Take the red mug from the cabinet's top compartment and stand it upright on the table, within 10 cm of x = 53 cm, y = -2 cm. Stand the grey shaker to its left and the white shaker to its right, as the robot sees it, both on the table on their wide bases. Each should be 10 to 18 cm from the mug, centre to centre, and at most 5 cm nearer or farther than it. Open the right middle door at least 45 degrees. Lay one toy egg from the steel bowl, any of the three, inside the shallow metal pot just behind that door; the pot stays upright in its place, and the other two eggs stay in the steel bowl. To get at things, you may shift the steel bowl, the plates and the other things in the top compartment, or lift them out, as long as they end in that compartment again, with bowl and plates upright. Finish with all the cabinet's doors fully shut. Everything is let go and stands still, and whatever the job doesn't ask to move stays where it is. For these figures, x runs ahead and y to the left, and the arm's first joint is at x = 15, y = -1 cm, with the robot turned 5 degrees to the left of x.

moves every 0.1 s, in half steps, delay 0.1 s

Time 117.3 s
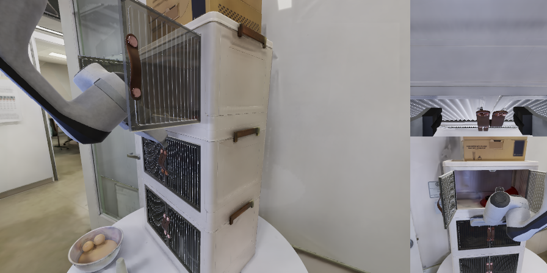C512 R458541393548574547569500428077e414450273

R512494507501492498500
R512494507501492498500
R512494507501492498500
R512494507501492498500
R498494493501492498500
R483494480501492498500
R476468458500496497500
R471442434500500497500
R493400425499506494487
R518364419499512492487
R536358425499514492466
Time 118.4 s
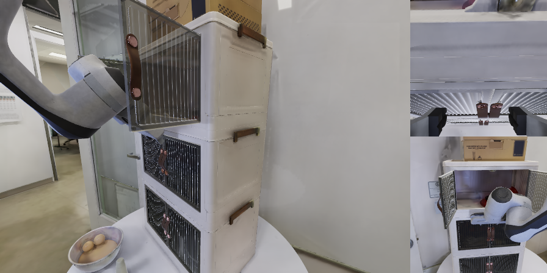C512 R456535390547576545568502427062e411449267

R541368434500512493474
R546396454498510496460
R551418475497508498478
R557438500496506499487
R561450518497504500500
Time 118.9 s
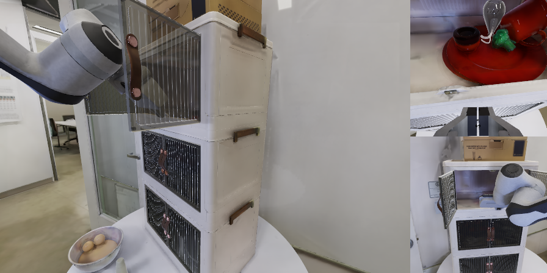C512 R465514382553575540560500420001e406451253

R562464531497504500500
R559478538
R553486539496502502500
R547490534
R535488523
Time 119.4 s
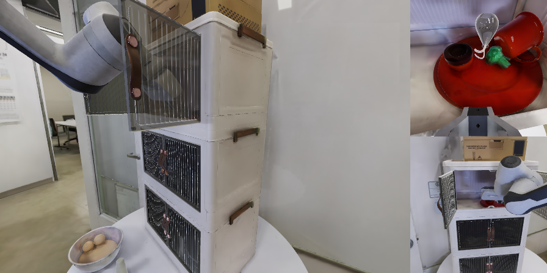C512 R475509386553576538557501418000e410450258

R530486517
R526486512
R524484511
R526486509497500498500
R526486509
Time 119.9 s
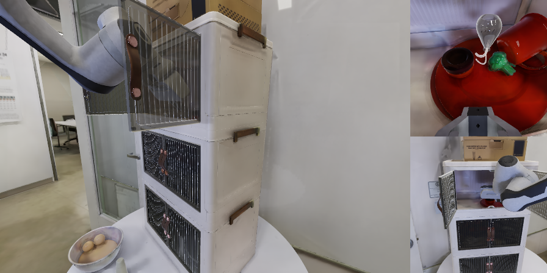C512 R479509390553576537557501418000e413449263

R526486509
R524486508
R519486504
R514486501
R511486498
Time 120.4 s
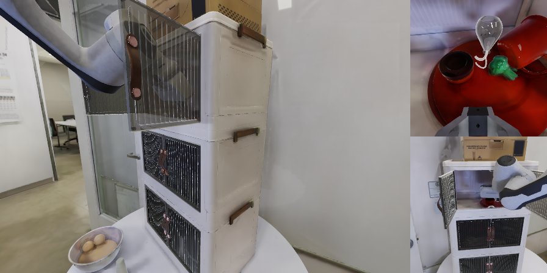C512 R481509392553577536556501417000e415449266

R511486496
R508488496
R505492496
R500496497
R494498498
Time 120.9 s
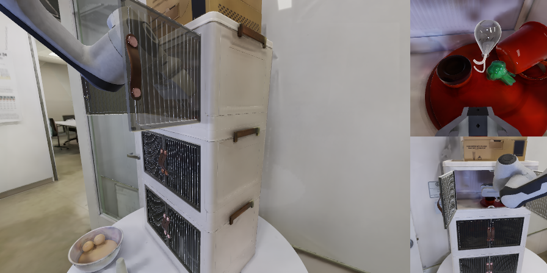C512 R483508392553576536557500418000e415449266

R494498498
R497498498
R498498496
R501498496
R501498496
R500498497
R498498496
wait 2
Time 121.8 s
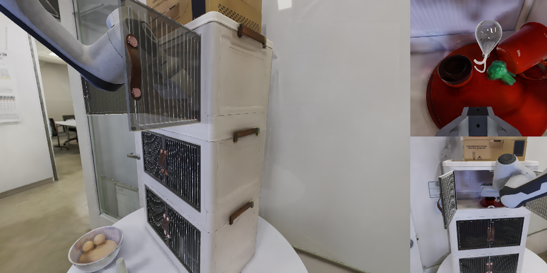C512 R483508392553576536557500418000e414449266

hold
hold
R498504499
R498504499
R498504499
R498504499
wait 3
